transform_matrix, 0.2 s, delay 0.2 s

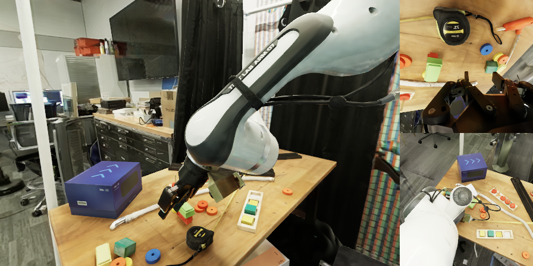R 511 230 106, 40 32 -86, -26 94 22, 49. Camera 127 471 426, 71 -66 -24, -68 -73 -3
matrix: -0.880 -0.260 0.397 0.511 -0.135 0.939 0.316 0.230 -0.455 0.224 -0.862 0.106; gripper: 0.049

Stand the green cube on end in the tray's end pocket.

matrix: -0.855 -0.239 0.459 0.541 -0.048 0.920 0.389 0.308 -0.516 0.310 -0.799 0.075
